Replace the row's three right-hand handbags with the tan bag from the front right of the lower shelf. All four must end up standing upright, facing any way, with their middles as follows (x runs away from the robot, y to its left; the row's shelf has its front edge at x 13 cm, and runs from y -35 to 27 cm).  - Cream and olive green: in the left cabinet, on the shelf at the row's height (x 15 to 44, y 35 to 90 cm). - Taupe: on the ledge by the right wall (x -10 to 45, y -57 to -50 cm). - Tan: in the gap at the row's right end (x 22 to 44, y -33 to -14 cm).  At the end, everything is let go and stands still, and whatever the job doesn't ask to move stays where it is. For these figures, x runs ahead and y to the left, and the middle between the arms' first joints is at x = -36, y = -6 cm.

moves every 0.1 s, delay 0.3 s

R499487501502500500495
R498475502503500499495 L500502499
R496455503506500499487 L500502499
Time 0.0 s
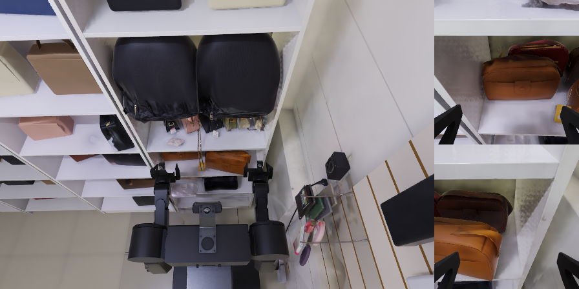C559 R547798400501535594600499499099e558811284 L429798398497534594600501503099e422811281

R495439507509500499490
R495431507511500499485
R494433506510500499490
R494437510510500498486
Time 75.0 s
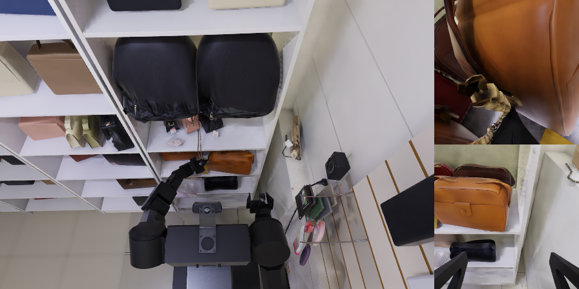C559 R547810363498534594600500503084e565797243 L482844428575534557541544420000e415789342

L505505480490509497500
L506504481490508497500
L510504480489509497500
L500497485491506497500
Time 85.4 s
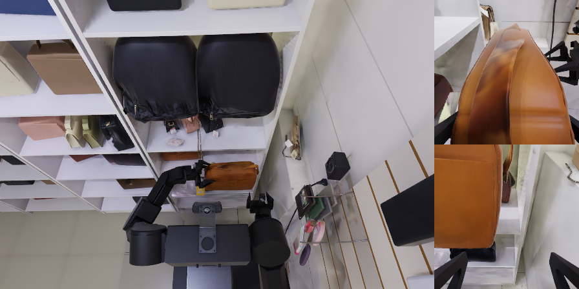C559 R547810363498534594600500503084e565797243 L493782380596523516516501401080e395792321

L497441496504501499490
L496441497504500499490e500483523
L503454506503494498490e510493519
L511467516503487498490
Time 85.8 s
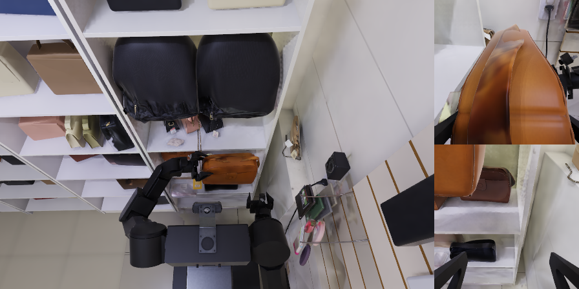C559 R547810363498534594600500503084e565797243 L491760379596523515515501401080e392785330

L521484518501485498490
L526489516502486496490
L527495516501486497490
L525501522499483499490
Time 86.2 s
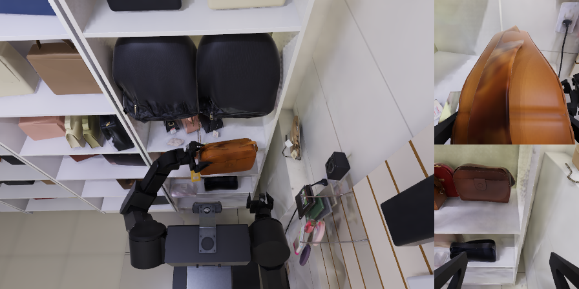C559 R547810363498534594600500503084e565797243 L490745386592524531531503405080e395781337

L521510535496481500490
L517520547494479502490
L513530558492478504490
L510541565489478507460
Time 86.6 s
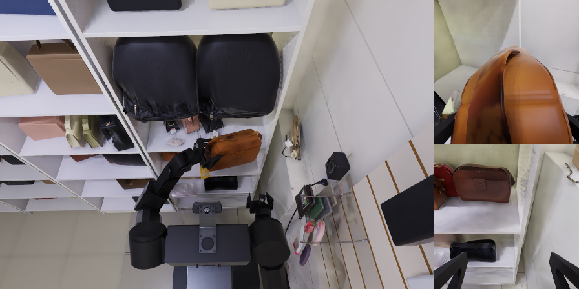C559 R547810363498534594600500503084e565797243 L500736389586514549549507413080e409785342

L501549560487482509460
L498552556487483510460
L497553556487483510490
L496553555487484510490
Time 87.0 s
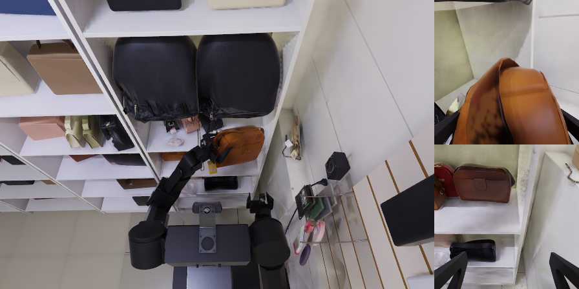C559 R547810363498534594600500503084e565797243 L507729393580505560559507420082e421786347

L496553555487484510490
L496553555487484510490
L496553555487484510490
L496553555487484510490
L496553555487484510490
L496553555487484510490
L496553555487484510490
L496553555487484510490
L496554555487484510490
L500500500500500500490
hold
L500504501
L500504502
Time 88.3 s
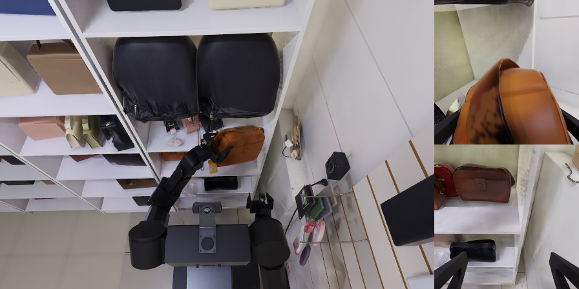C559 R547810363498534594600500503084e565797243 L507728393580505560560507420082e421786347

L500505503
L500498499499499498490
L499491496500499495490
L498490496503497491490
